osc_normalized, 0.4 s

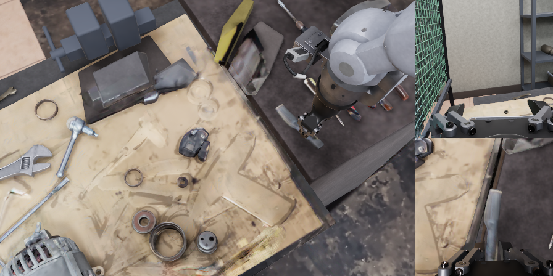R 316 -379 92, 7 1 -100, 13 -99 0, 20. L 421 320 250, 93 -27 -24, -28 -96 -2, 90. Camera 170 -22 846, 31 -24 -92, -61 -79 0

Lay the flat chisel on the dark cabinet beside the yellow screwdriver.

[0.190, -0.324, -0.243, 0.010, 0.000, -0.234, 1.00, 0.000, 0.000, 0.000, 0.000, 0.000, 0.000, -1.00]
